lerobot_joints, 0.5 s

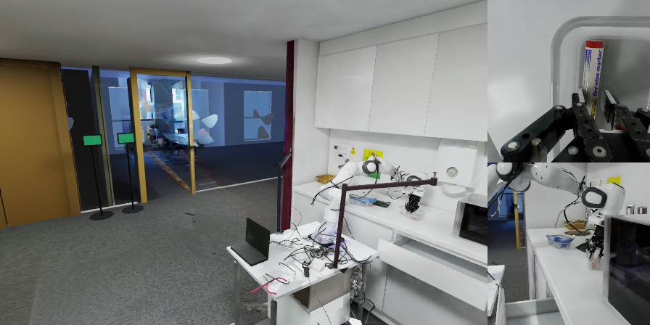R joints -1 43 -27 -77 17 101 75, 612 -236 20, -26 7 -96, 93 -25 -27, 25. Camera -1462 -1264 862, 47 85 -22, 87 -49 0
{"j1.pos": -1.1, "j2.pos": 43.2, "j3.pos": -27.4, "j4.pos": -77.3, "j5.pos": 17.4, "j6.pos": 100.6, "j7.pos": 74.7, "grip.pos": 29}

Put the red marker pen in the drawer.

{"j1.pos": -1.0, "j2.pos": 43.2, "j3.pos": -27.4, "j4.pos": -77.5, "j5.pos": 17.6, "j6.pos": 101.2, "j7.pos": 74.0, "grip.pos": 0}
